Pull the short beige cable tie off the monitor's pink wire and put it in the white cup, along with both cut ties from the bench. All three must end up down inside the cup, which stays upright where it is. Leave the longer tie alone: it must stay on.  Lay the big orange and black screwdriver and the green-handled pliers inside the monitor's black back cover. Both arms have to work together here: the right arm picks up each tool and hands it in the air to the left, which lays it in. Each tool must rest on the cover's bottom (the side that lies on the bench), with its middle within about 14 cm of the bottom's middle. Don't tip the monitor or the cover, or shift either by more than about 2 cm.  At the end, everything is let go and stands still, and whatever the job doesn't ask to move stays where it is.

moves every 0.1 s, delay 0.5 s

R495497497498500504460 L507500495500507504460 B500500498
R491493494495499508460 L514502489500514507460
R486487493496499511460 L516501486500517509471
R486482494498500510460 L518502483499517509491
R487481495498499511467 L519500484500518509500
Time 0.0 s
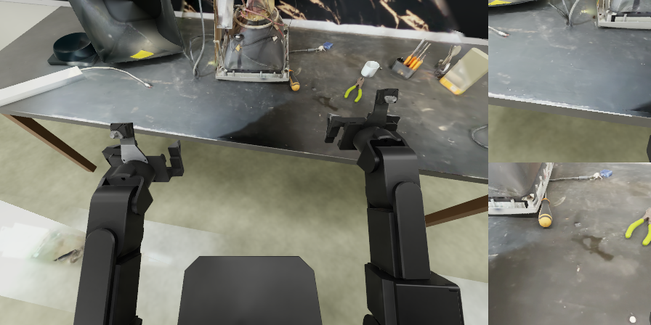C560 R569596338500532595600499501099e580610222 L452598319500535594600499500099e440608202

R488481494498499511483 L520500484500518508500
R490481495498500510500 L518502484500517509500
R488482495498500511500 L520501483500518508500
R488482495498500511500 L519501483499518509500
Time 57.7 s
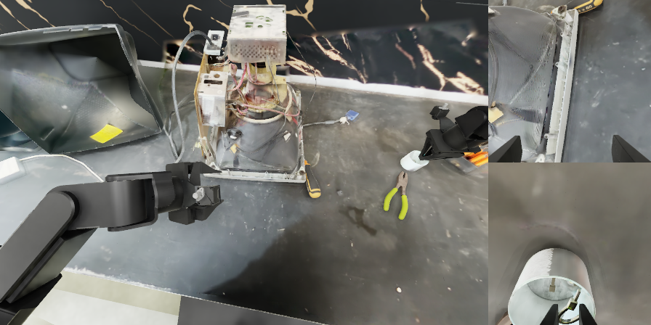C560 R632621325501600508600499498012e638529257 L487591291568563538507547412055e393580233

R496503501
R498502500
hold
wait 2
R500500500500500499514
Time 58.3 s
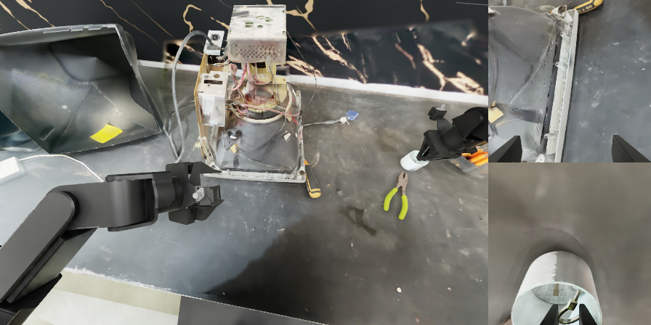C560 R631622325501600508600500498012e638529258 L487591291568563538507547412055e393580233

R500500500500500499506
hold
hold
hold
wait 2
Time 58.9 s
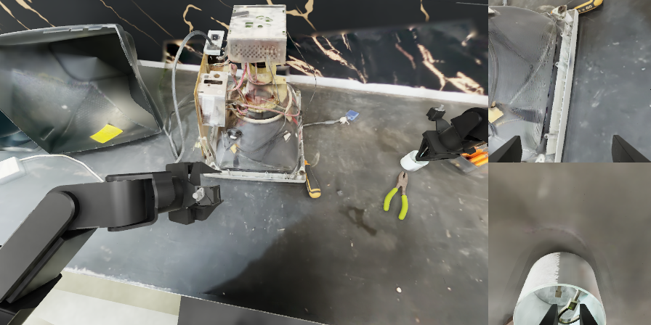C560 R631622325501600508600500498016e638530258 L487591291568563538507547412055e393580233

R499486501
R498473501501499501500
R494460500504499501500
R497451499506501499500
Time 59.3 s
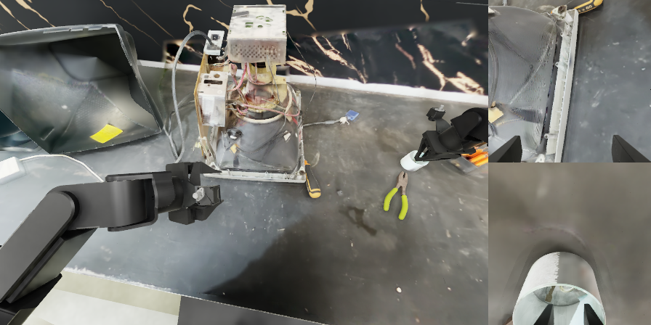C560 R631622325501600508600499497018e638529258 L487591291568563538507547412055e393580233

R489447497507500500500
R479448496508498501500
R476447495509497501500
R477447493509498501500
R478447493508499501500
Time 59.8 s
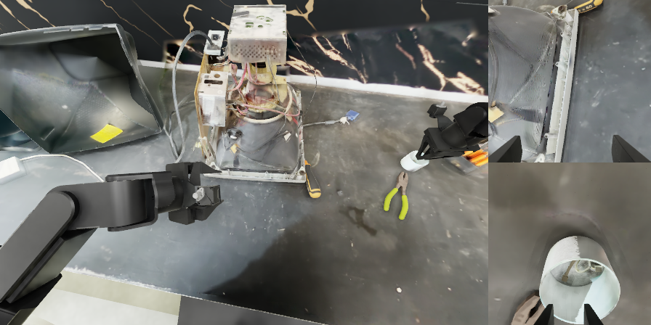C560 R628613323501600507600499498018e640525254 L487591291568563538507547412055e393580233

R477447492508498501500
R487464497506498501500
R497482499504499501500
R505494500
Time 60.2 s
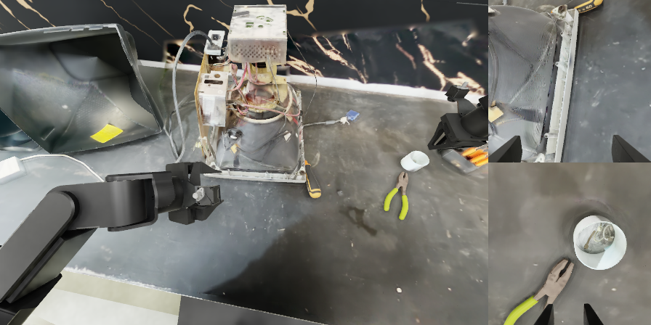C560 R619596321501599516600499499018e643518247 L487591291568563538507547412055e393580233

R506495499
R507495499
R507495499
R506495500
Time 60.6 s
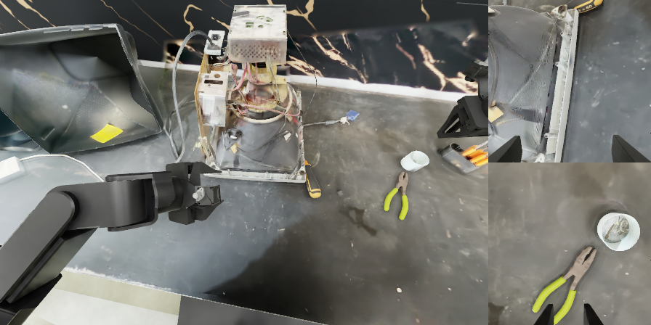C560 R612584319499598522600501502018e644514242 L487591291568563538507547412055e393580233

R503496501
R501497502
R501498501
hold
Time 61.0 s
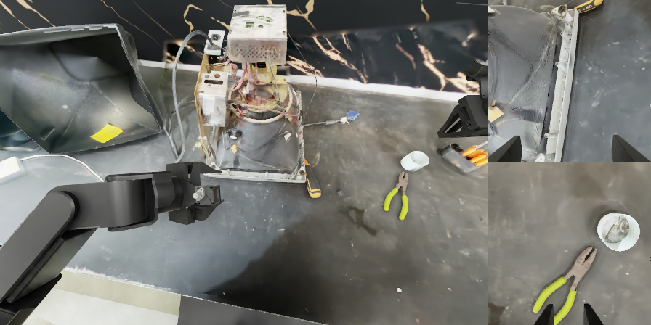C560 R613584318499598522600501501018e644514242 L487591291568563538507547412055e393580233

hold
hold
hold
hold
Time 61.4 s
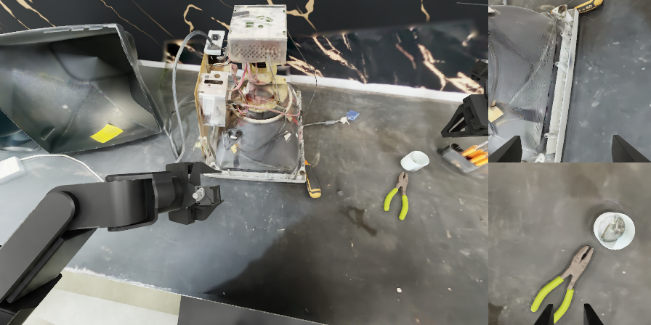C560 R614583318499597523600501501018e644513241 L487591291568563538507547412055e393580233

R497503500500500499500e499502503
R491513500500499497500e498507510
R478528499500497495500e495516519
R462544496500495493500e492526530
R443558489500491494500e487537538
R433560482502489495500e483543539
R428555476505489496500e479549536
R421549470507488499500e475554534
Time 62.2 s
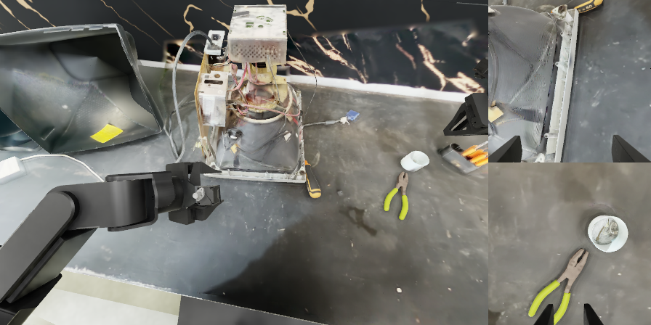C560 R615583320503597526600497497018e644515242 L487591291568563538507547412055e393580233

R414541464508488503500e471558529
R415530461509490506500e468560523
R418519458510492510500e466558516
R427509457509494511500e466554510
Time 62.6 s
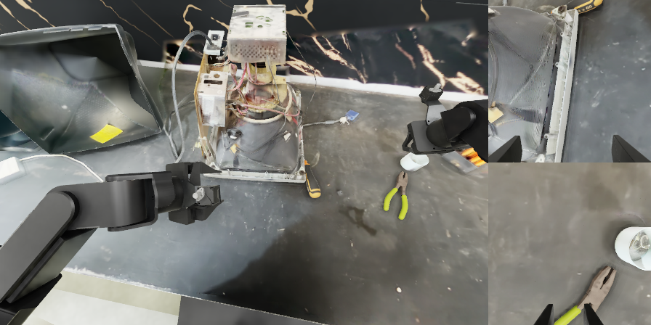C560 R600600319514593535599485501018e639526254 L487591291568563538507547412055e393580233

R437502458507495512500e468548504
R448499464505497512500e471541501
R461497471504498510500e476532499
R472499479501498507500e483522499
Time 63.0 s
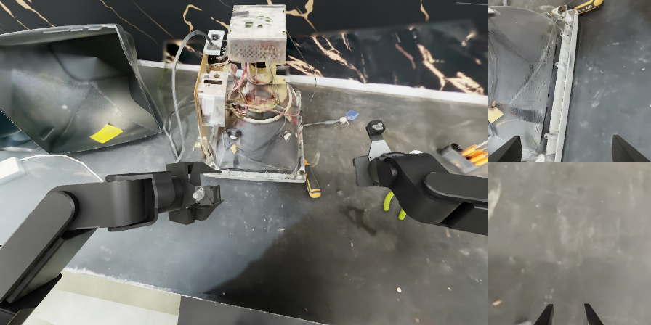C560 R573611311511584553598484506018e629546264 L487591291568563538507547412055e393580233

R483502486499498504500e490513499
R489503491499498502500
R492505491498499502500
R491504492
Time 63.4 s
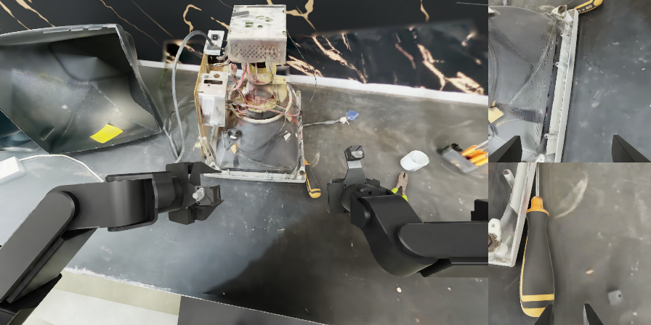C560 R553610299499576565600496506018e619562266 L487591291568563538507547412055e393580233

R491503492
R491501495
R493502495
R497502496
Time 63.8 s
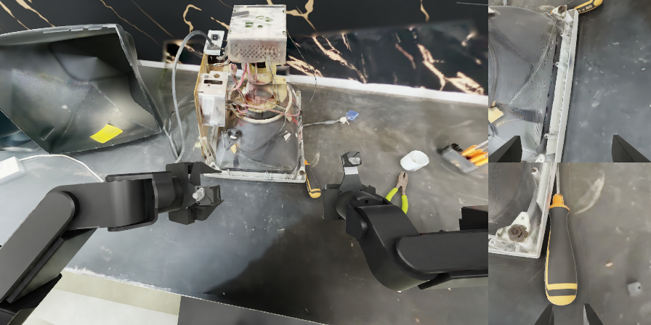C560 R551610297498575566600498506018e617565266 L487591291568563538507547412055e393580233

R498501498
hold
R498499501
hold
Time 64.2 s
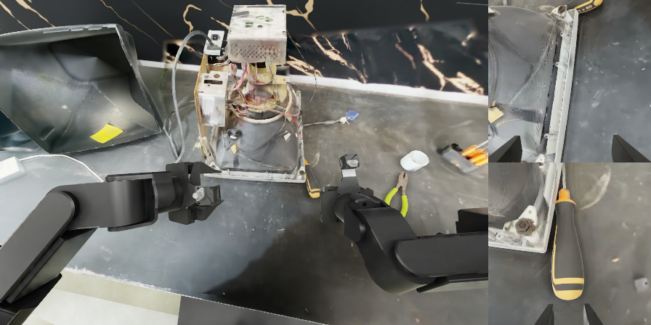C560 R550611296496576565600499507018e616566266 L487591291568563538507547412055e393580233

hold
hold
R500512508500498500538
R500524515500497500538
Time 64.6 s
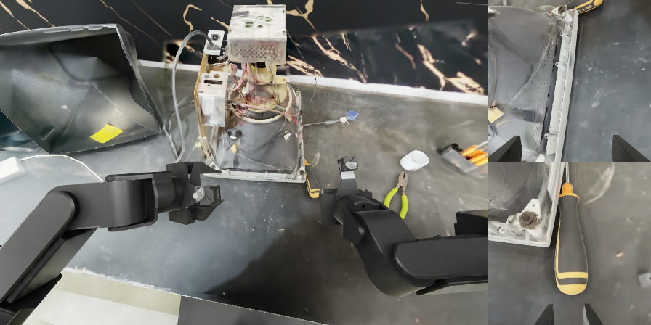C560 R549611295496576565600499507018e616567265 L487591291568563538507547412055e393580233

R512529512498503497524
R514527511498503496505
R508522512
R511522510499502497500e502508485
R508519506499501498500e501508486
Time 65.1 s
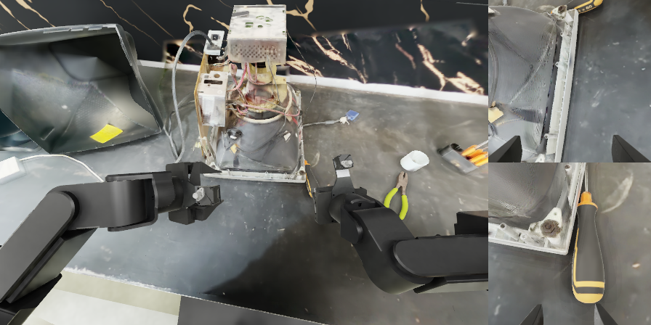C560 R545612297490575566599503513041e616568264 L487591291568563538507547412055e393580233

R507516504
R504513505
R503512505
R503513502
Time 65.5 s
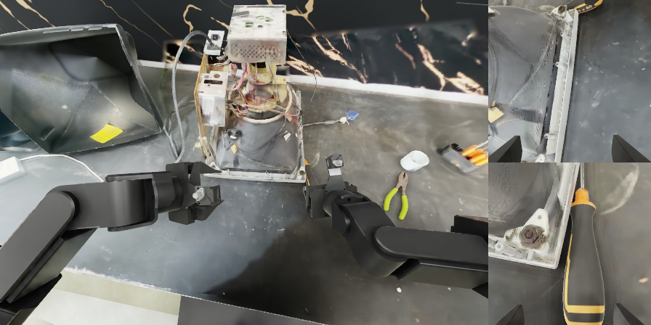C560 R547620302491576565599501512055e617570259 L487591291568563538507547412055e393580233

R504513502
R504513502
R503511502
R503509500
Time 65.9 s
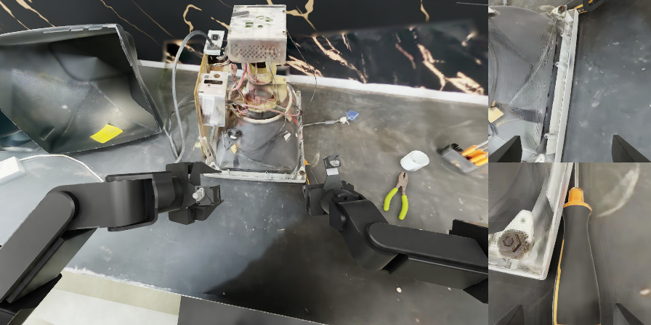C560 R548624305492575566599500512055e617572256 L487591291568563538507547412055e393580233

R503507499
R504506498
R503506498
R503506498
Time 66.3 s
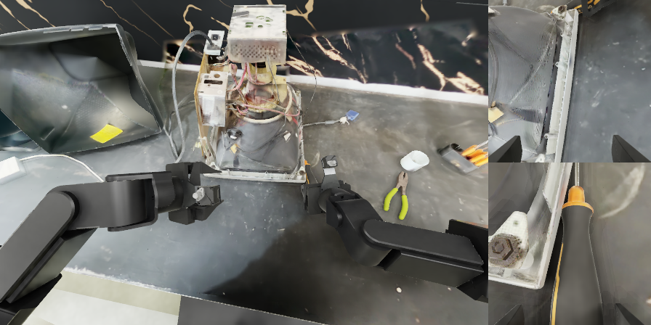C560 R548626306492575566599500512055e617573256 L487591291568563538507547412055e393580233

R503504499
R502502499
R501501500
hold
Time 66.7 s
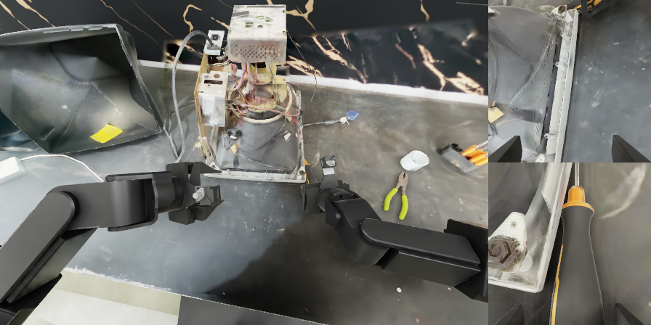C560 R548627306492575566599500512055e616573256 L487591291568563538507547412055e393580233

hold
hold
hold
R500500500500500499460
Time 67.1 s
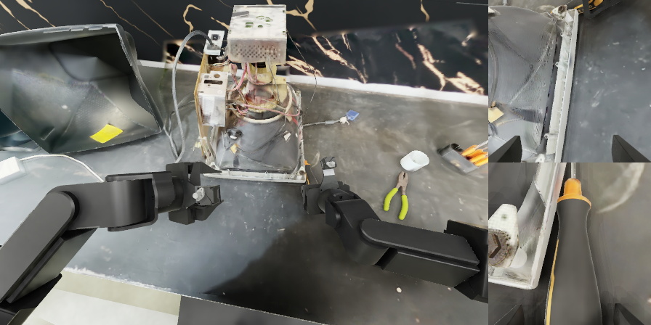C560 R548628305493576565599500511055e616573255 L487591291568563538507547412055e393580233

R500500500500500499460
R499499501500500500460
R499499501500500500470
R499499501501500500470
R499500501500500500470
R506500495
R512499490
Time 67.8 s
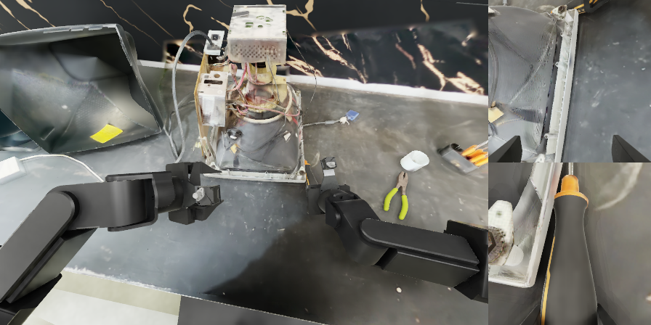C560 R549628305493576564599499511030e616573255 L487591291568563538507547412055e393580233

R519498486
R524498482
R521485469
R515472456
R505463448
R503464446499497502490
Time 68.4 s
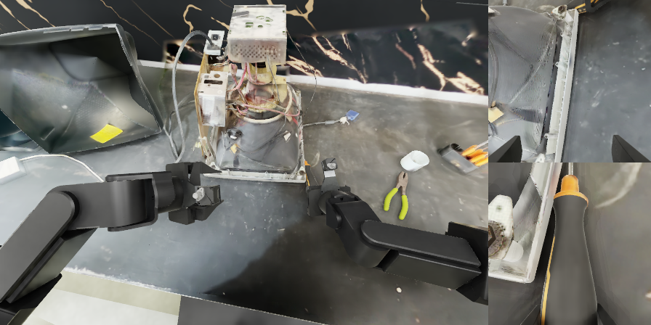C560 R550628303493576565599500512030e618572253 L487591291568563538507547412055e393580233

R502467452499495502490
R500471457498493501490e510493485
R496477469499490500490e510493486
R494485473498488499490
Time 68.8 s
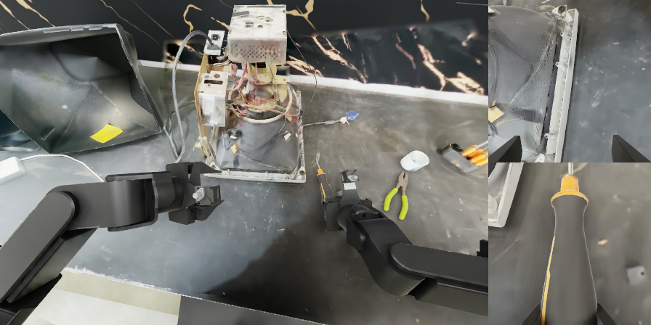C560 R556622293496576565600498509030e623569248 L487591291568563538507547412055e393580233

R493488486500485498490
R489490494500482499490e514480500
R491488504502482498490e514477503
R493487505503483498490
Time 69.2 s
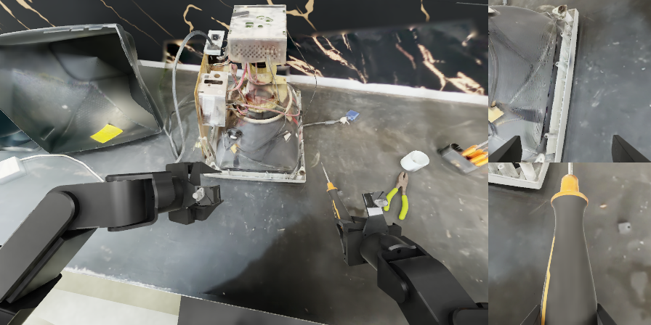C560 R554609275488575565598500518030e627566244 L487591291568563538507547412055e393580233

R490487507504483498490
R489488507503483498490
R484490509502482498490
R484491513503482498490
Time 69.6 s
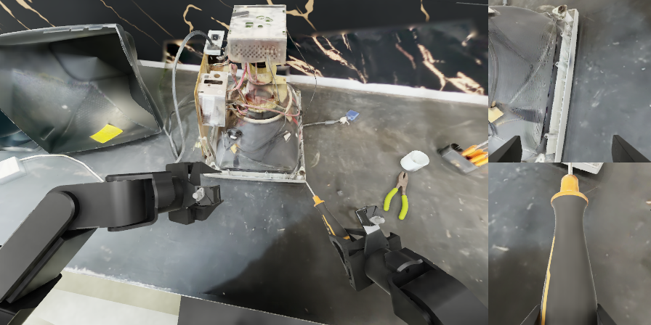C560 R548606270473576559590498544030e630562244 L487591291568563538507547412055e393580233

R480493518504482498490
R477497521504483498490
R473498525504483499490
R470497525504482500490
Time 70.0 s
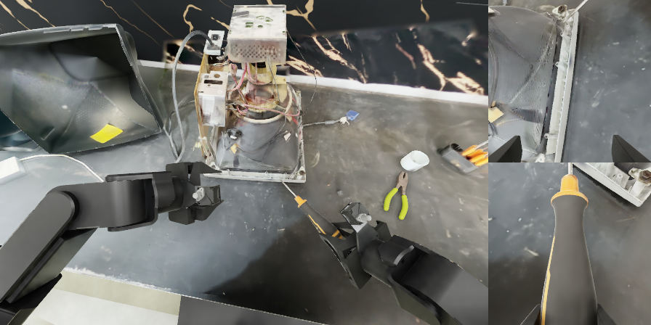C560 R541603272460575553577496563030e632556248 L487591291568563538507547412055e393580233

R471496529504482499490
R471497529504483499490
R470496530505483499490
R471498528504483499490
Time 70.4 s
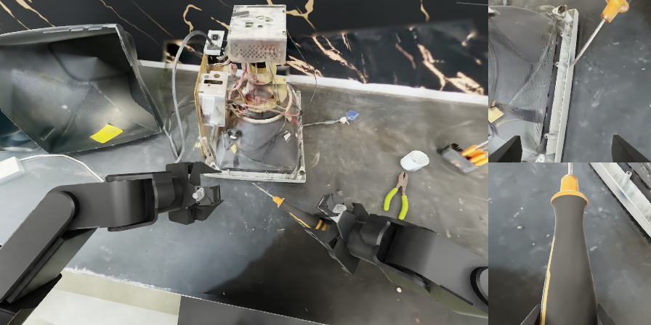C560 R532602276449575541556494582030e630552257 L487591291568563538507547412055e393580233

R471497529504483499490
R472498529504483499490
R473494525504486499490
R475493520503489499490
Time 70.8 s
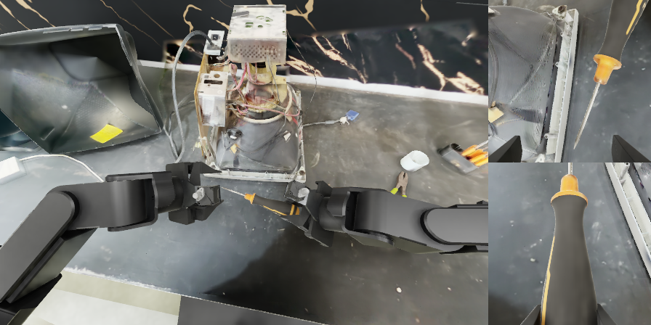C560 R519602283440575526531491595030e623550271 L487591291568563538507547412055e393580233

R477487508502491499490
R480483504501494500490
R482477495501496501490
R483474492
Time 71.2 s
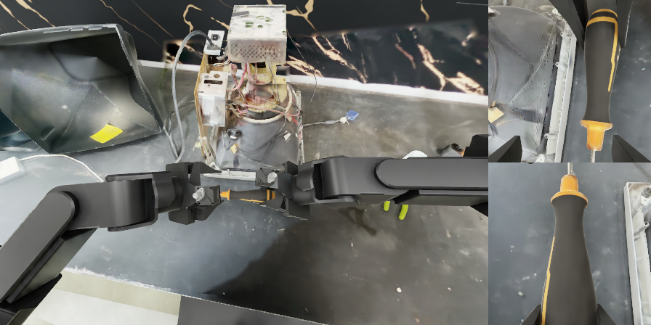C560 R506601292435575511502487599030e613546285 L487591291568563538507547412055e393580233

R488478490
R492485492501498503490
R499494499
R500495500
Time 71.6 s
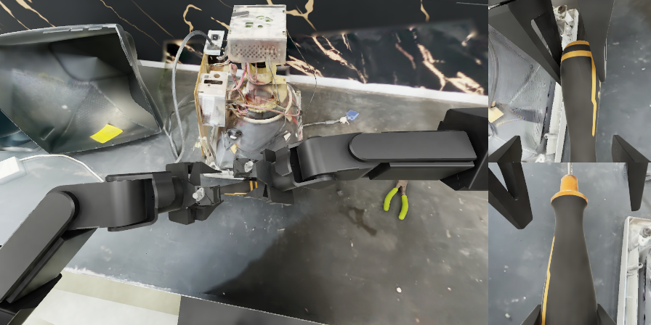C560 R499598293436577506493487599030e606544292 L487591291568563538507547412055e393580233

R500495500
R500495500
R500496501
R501497501
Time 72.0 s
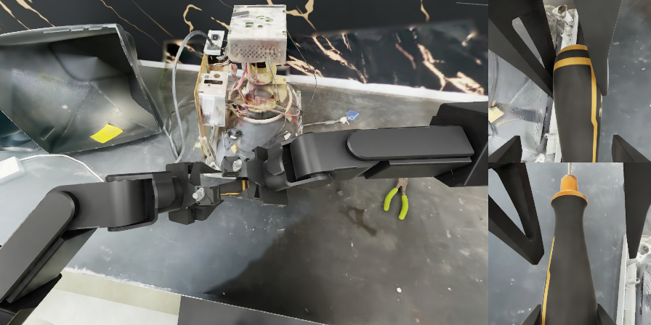C560 R495593291436576506492486599030e603544295 L487591291568563538507547412055e393580233

R501499501
hold
hold
hold
L500501498500500500460
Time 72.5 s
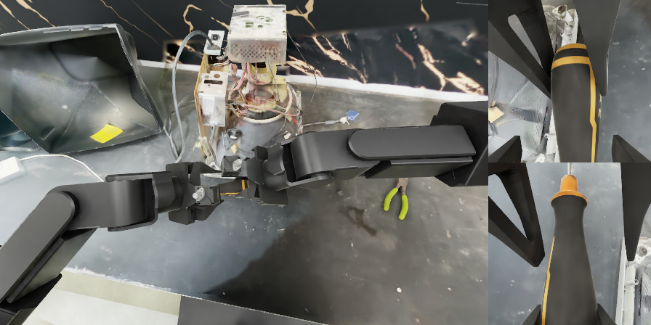C560 R495592291435576506492486599030e603544295 L487591291568563538507547412055e393580233

L501503495500500500460
L502502495500500500460
R500501498 L501500497500500500476
L501500498500500500476
L502500498500500500476
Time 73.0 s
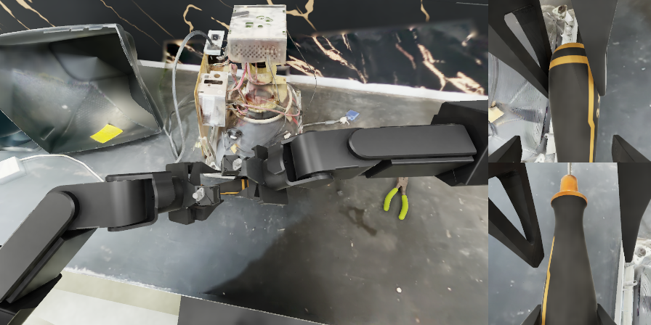C560 R495592291435576506492486599030e603544295 L487591291568563538507547412048e393580233

L502500498
L501500498
L501500498
L501500498
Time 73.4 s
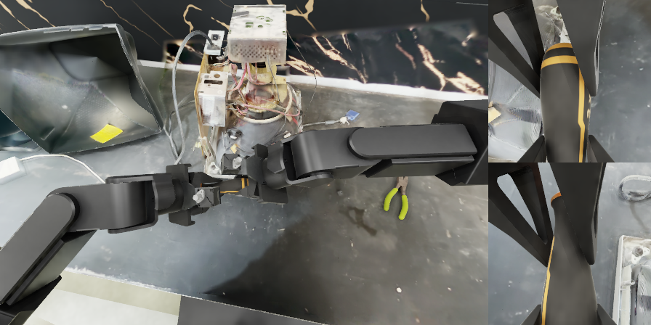C560 R495591291435576507493485599030e603544295 L488591291568563538507547412025e393580232

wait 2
R501500500500500500540
R501500500500500500540 L500500499
R512490499500502500540 L499501500
R523481499500503500527 L498500500
